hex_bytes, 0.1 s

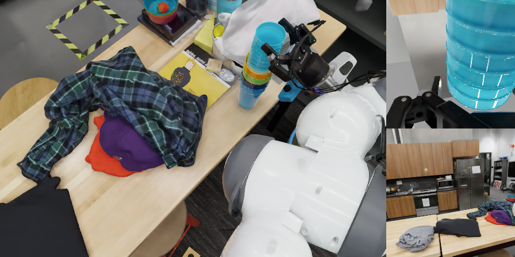R 188 564 492, -75 -43 50, -55 -1 -84, 88. Camera 909, 0 92 39, 100 0 0

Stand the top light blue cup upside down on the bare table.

7FB7FE803800800800005
